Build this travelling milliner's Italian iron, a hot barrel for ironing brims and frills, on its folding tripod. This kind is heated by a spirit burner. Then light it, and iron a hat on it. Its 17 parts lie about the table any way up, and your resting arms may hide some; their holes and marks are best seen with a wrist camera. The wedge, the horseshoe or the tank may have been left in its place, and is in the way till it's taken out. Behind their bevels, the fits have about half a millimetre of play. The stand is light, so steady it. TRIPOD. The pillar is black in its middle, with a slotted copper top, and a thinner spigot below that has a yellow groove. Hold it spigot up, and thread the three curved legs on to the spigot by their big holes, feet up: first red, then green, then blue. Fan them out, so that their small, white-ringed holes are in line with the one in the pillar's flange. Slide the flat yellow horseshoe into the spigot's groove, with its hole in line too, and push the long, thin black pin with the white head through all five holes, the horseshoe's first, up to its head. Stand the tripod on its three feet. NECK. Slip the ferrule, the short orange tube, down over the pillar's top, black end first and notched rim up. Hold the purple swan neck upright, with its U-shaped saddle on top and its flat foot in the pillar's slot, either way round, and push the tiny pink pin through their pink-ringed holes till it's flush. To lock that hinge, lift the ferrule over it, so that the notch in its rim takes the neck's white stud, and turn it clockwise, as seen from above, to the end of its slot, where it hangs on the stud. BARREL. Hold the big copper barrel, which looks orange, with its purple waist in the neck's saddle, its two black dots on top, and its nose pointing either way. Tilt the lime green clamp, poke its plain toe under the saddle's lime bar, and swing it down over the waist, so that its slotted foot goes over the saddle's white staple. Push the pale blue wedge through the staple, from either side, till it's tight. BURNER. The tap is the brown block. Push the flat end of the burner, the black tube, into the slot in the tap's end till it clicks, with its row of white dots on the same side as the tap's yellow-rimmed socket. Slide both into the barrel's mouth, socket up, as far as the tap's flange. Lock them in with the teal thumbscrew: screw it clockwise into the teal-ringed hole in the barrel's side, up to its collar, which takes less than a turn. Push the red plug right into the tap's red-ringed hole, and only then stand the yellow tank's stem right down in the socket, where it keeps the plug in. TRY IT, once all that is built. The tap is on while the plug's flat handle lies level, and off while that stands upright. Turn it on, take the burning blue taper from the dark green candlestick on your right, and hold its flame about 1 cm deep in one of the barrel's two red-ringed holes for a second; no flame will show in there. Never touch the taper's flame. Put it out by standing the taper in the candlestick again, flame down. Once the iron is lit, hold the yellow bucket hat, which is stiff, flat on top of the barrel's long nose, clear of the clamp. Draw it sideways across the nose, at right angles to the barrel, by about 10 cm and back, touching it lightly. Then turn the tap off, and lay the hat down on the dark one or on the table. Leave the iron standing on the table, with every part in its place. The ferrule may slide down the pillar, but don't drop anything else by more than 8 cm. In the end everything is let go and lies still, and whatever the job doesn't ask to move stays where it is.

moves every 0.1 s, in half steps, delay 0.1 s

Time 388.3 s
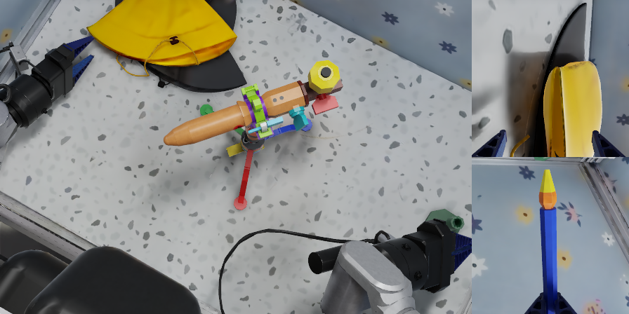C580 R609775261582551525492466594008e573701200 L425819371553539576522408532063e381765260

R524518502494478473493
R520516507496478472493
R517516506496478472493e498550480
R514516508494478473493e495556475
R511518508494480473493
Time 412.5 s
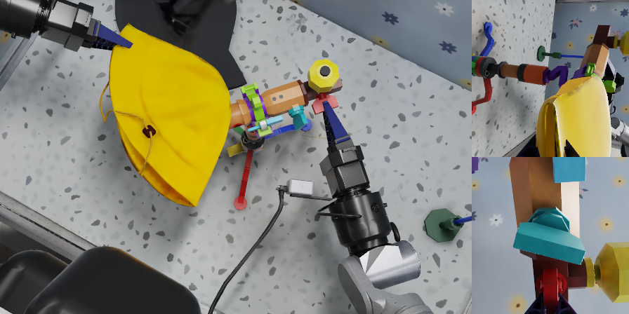C580 R540753320467499594502400500008e572714200 L461748342591538483537408492011e375734299

L496500514
L495500512
L495500512
L497500506
hold
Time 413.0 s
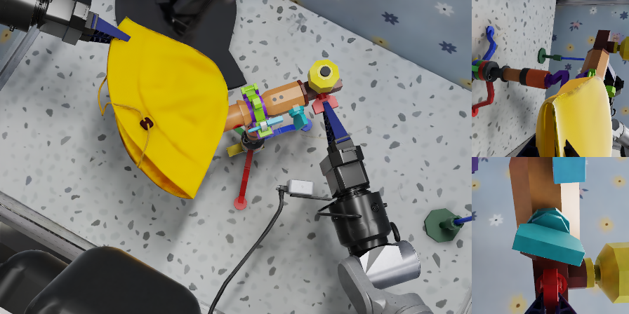C580 R540753320467499594502400500008e572714200 L460749345591538483537408492011e376733300

hold
hold
L500500496501500502491
L503500489504500503491
L507500475
L510500465
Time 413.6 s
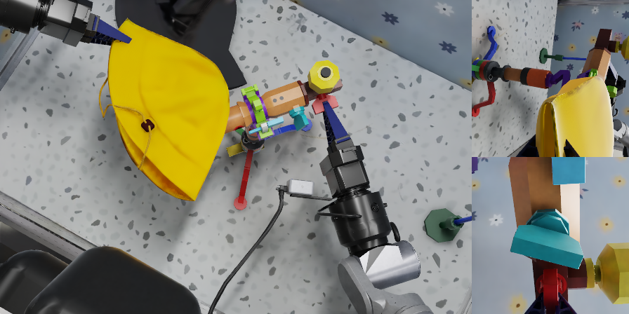C580 R540753320467499594502400500008e572714200 L461749344591539483538408491011e375733299

L511498459
L512496461503500501491
L514496460
L514494460
L513494458
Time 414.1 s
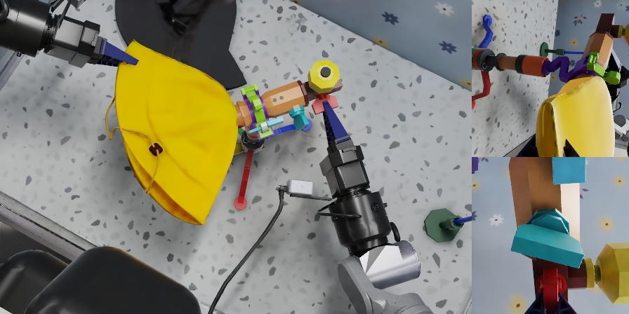C580 R540753320467499594502400500008e572714200 L464748334590541484539409490011e370736294

L511496459502500499491
L507498475
L507496480
L509496479502500499491
L510496476
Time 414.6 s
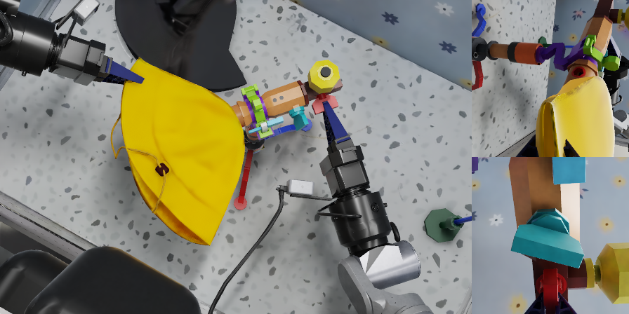C580 R540753320467499594502400500008e572714200 L467748325590541484539409488011e367737290

L504496486
L503496489
L504498486
L506498485
L505500484
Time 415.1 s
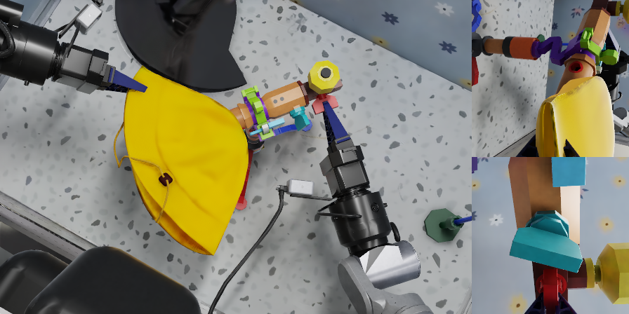C580 R540753320467499594502400500008e572714200 L468747323590541485539409488011e366738289

L505500484
L504500482
L503500485
L501502490
L501502493
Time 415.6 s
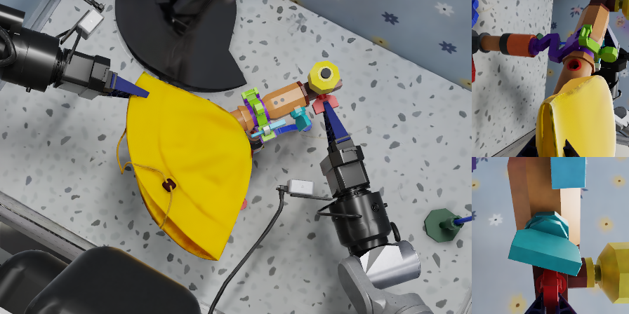C580 R540753320467499594502400500008e572714200 L469747320590540485539409488011e365738288

L500502496
L500502496
L500502496
L500500496
L500500496
L500500496
L500500496
L500500496
hold
L495502512503500501491
L491502526
L488504536
L489504541503500501491
L489502541
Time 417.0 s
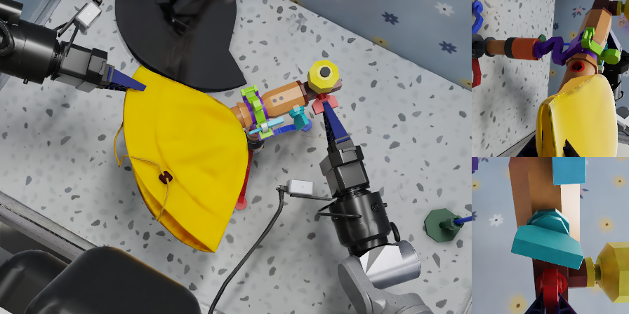C580 R540753320467499594502400500008e572714200 L467748324590541484539409486011e366738289

L489498541
L489500541503498501491
L488500544
L487502542
L487502542503496501491
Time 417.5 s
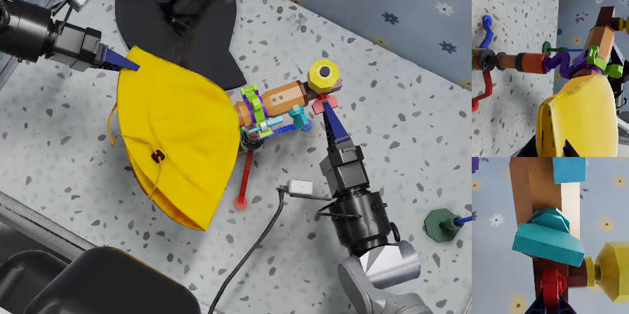C580 R540753320467499594502400500008e572714200 L464748333590541485539409485011e370736294

L492502527
L493502525
L492502527502500503491
L492500530
L496500521
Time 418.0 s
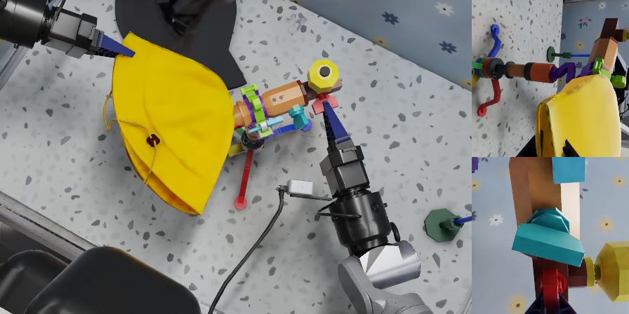C580 R540753320467499594502400500008e572714200 L462749340589543485540410484011e372734297

L495500516
L495500519
L494500522503496501491
L494500522
L492502523
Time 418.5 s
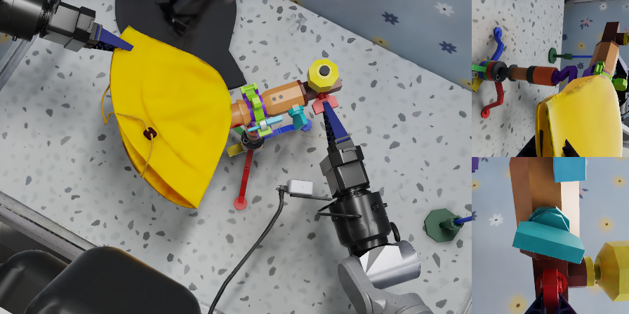C580 R540753320467499594502400500008e572714200 L461749342589543485540410483011e373733298

L492502523
L496502514
L497502511
L498502508
L497502506
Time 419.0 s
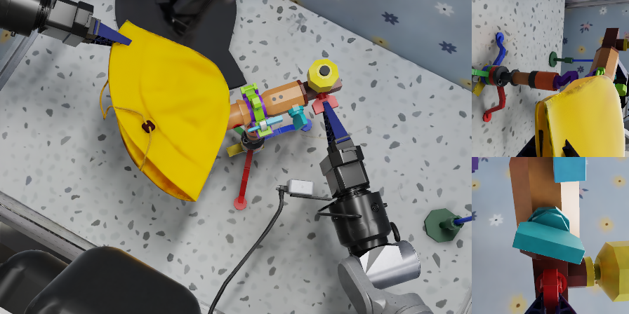C580 R540753320467499594502400500008e572714200 L461749344589543486540410483011e374733299

L497502506
L497502506
L498500505
L498500505
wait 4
R500500500494500515493 L500482500
R500498500490500531493 L502466499
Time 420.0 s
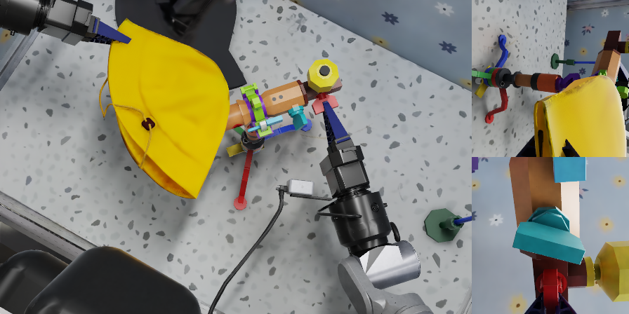C580 R540753320467499594504400501008e572714200 L460749345589544487541410483011e374732299

R500498500488500532493 L503458496
R500498500490498526493 L503460496
R500498500491498521493 L503468496
R501498502493500516493 L504472495
R500498500496500514493 L504476495
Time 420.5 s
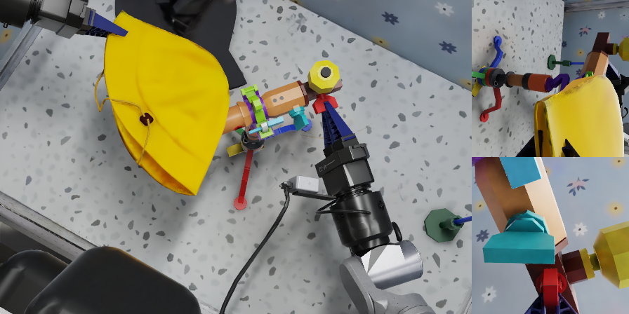C580 R540753320467500594530405511008e573712200 L460742345589544488542411483011e373729301

R498498501498500513493 L503478496
R501498502497500511493 L503478496
R500498500495500512493 L503478496
R500498500496500509493 L503480496
R500498500493500520493 L503486496
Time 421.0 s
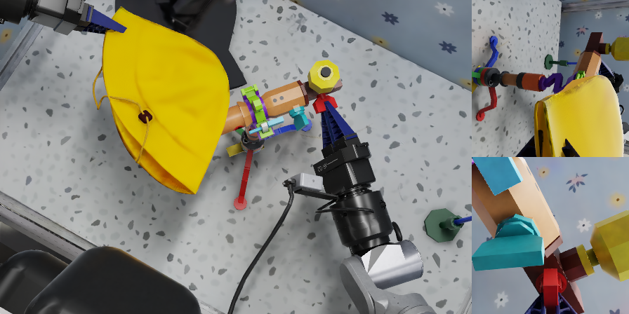C580 R540753320467500594539409514008e573711200 L460738345589544488542411483011e373727301

R500498500488500532493 L503490496
R500498500487500535493 L503492496
R501498502489498534493 L503492496
R501498502489498534493 L503492496
R501498502487500535493 L501496497
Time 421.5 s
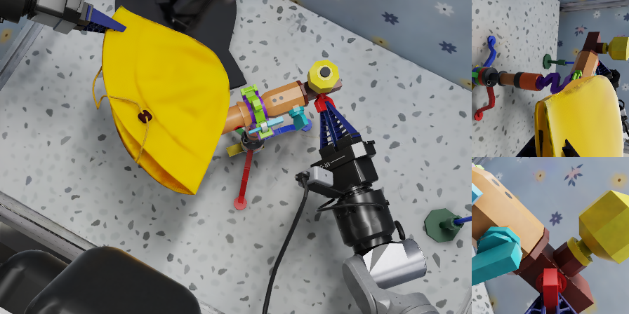C580 R540753320466500594566429524008e573710201 L460737345589544487541411483011e373727302

R500496500487500535493
R500496500488500532493
R500498500488500532493
R500498500487500535493
R501498502487500535493
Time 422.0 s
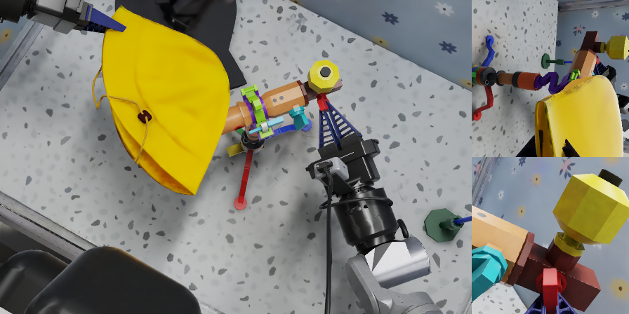C580 R540753320466500594584455530008e573708201 L460737345589543487541410483011e373727302

R501498502489500534493
R503498501489500534493
R500498500489500534493
R501496502488500532493
R501496502487500535493
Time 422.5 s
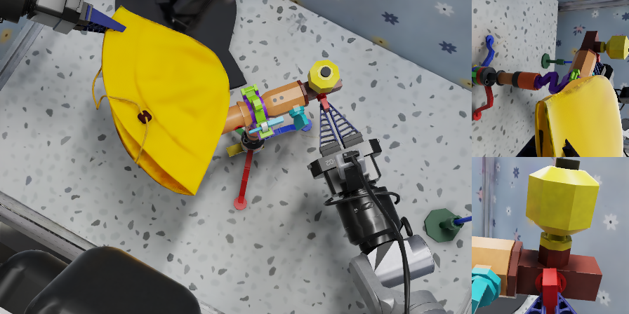C580 R540753320466500594594492534008e573707202 L460737345589543487541410483011e373727302

R503498501495500519493
hold
hold
hold
R498498501500500500522
R500498500500500500522
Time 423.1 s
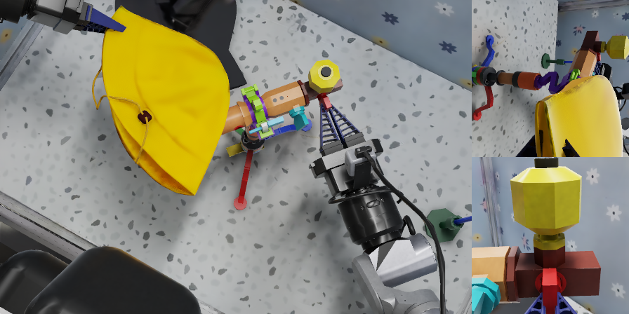C580 R541753320466500594594501534011e573706202 L460737345589543487541410483011e373727302

R500498500500500500516
hold
hold
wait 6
R509500474 L492496511502484499491
R518500446 L485492522503468501491
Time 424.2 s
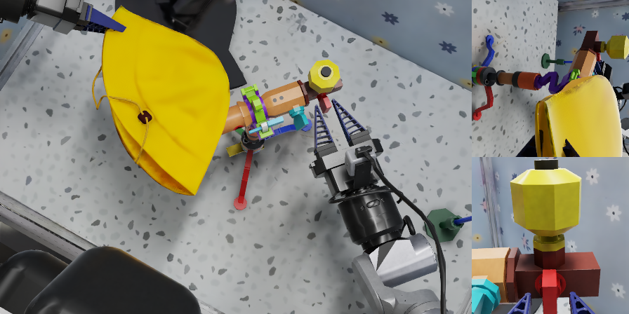C580 R541752319466499594594501534029e573706201 L460737345590543489541410484011e372727301

R524506433 L476494527504464503491
R521506435 L479492528504464503491
R521506435 L473496534502464503491
R523506434 L471496537504466503491
R512506461 L463504548503464501491
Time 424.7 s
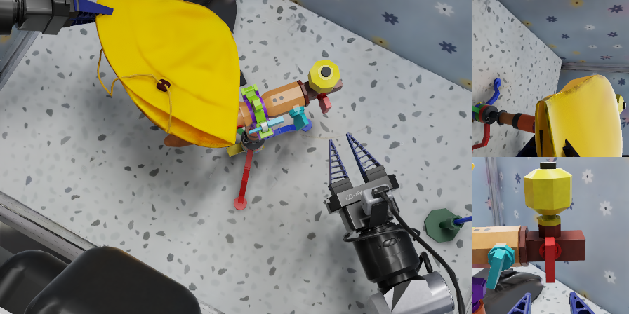C580 R547752303466499594594500534029e574701191 L455735354588544520545411498011e362728291

R503504489 L459508553503466501491
L472506536501480502491
L475516533501482502491
L466530546501474502491
L468534541501476502491
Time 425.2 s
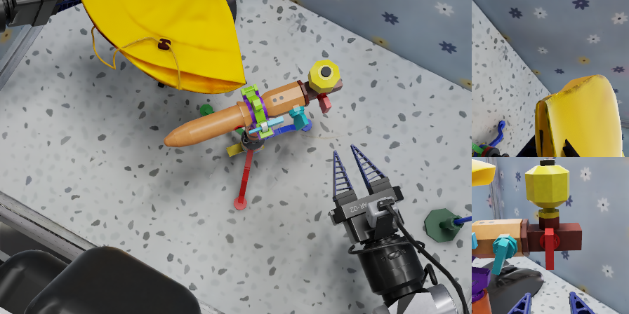C580 R548753300467500594594501533029e574699188 L445739367578545544545411510011e357729286

L478544531501482502491
L482560526501482502491
L482568524500482500491
Re500508491 L491542512500490500491e507528487
Re500508491 L492544509498492501491
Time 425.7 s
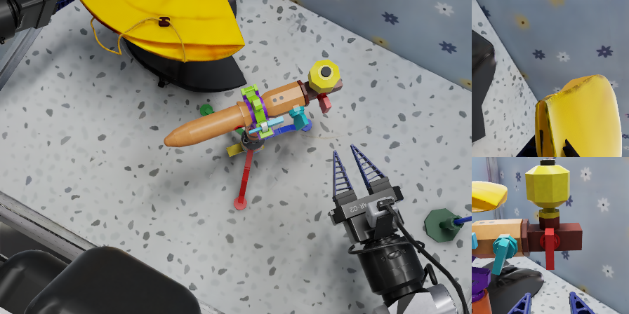C580 R547753300466500594594501534029e574699188 L440750373571544555544411516011e357733281

L492556514501490502491
L489572513500488500491
L494548506498492501491
L495548507498492501491
L495558512503490501491
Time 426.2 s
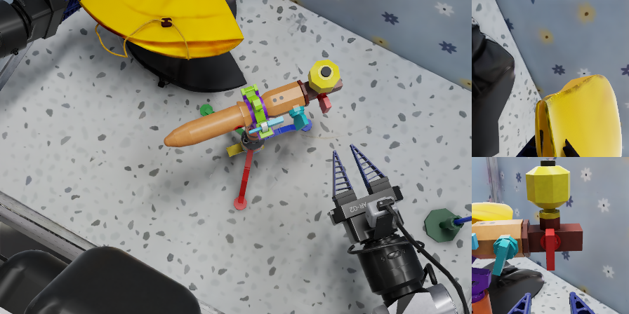C580 R548752300466499594594501534029e574700187 L438763376565545561542412520011e359740278

L493576508500490500491
L496546505
L492548507498494501491
L492560511501490502491
L494576510499488503491e532542484
